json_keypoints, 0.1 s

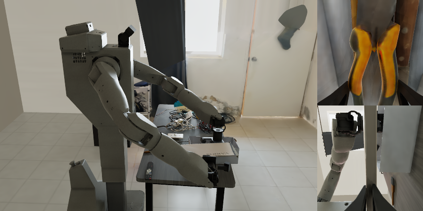R 560 -356 164, 14 99 -4, 0 -4 -100, 8. L 663 -97 41, -1 -10 -99, -4 99 -10, 61. Base. Camera 292 -1654 931, 0 94 -34, 100 0 0
{"right": {"points": [542.3, -474.6, 169.0, 559.6, -355.4, 178.0, 559.6, -356.6, 149.8]}, "left": {"points": [663.7, -84.7, 160.0, 661.5, -56.6, 36.6, 664.5, -137.0, 44.7]}, "base": [0.0, 0.0, 0.000]}

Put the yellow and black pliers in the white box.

{"right": {"points": [542.5, -474.3, 169.0, 559.7, -355.3, 173.9, 559.7, -356.1, 153.9]}, "left": {"points": [664.9, -85.8, 162.6, 662.7, -51.4, 38.0, 666.0, -146.6, 48.6]}}
